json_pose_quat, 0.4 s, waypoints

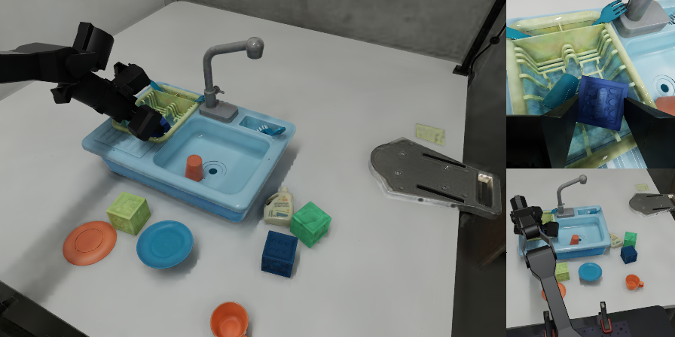R 623 77 100, 54 -28 -79, -34 -93 10, 47. Camera 204 -360 569, 62 28 -73, 43 -90 2
{"arm": {"position": [0.623, 0.077, 0.100], "rotation": [0.103, 0.936, -0.148, 0.303], "gripper": 0.047}}

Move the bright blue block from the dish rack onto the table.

{"arm": {"position": [0.619, 0.086, 0.169], "rotation": [0.091, 0.936, -0.098, 0.325], "gripper": 0.042}}
